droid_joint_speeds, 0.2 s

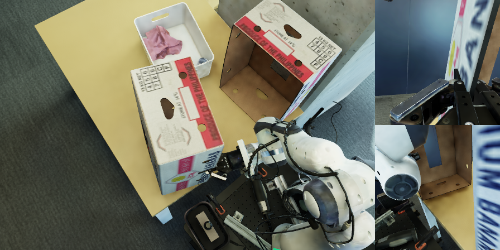R joints -22 4 4 -155 92 90 12, 426 149 292, 34 94 3, 93 -34 14, 6. Camera 241 366 1509, 28 -22 -93, -61 -79 1

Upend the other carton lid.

[0.00, 0.13, 0.00, 0.04, -0.02, 0.07, -0.10, 1.00]
